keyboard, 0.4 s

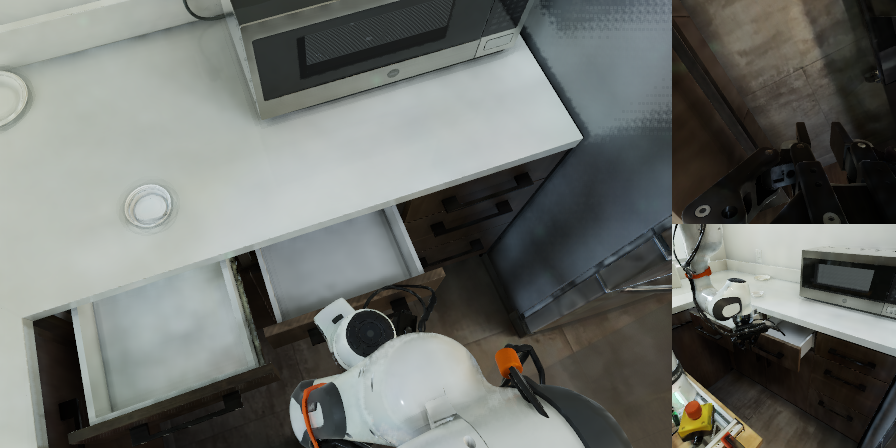R 26 1081 151, -6 100 3, -15 2 -99, 24. Camera 982, 0 92 38, 100 0 0

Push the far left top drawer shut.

> a43 f8 s40 k2 e13 l2
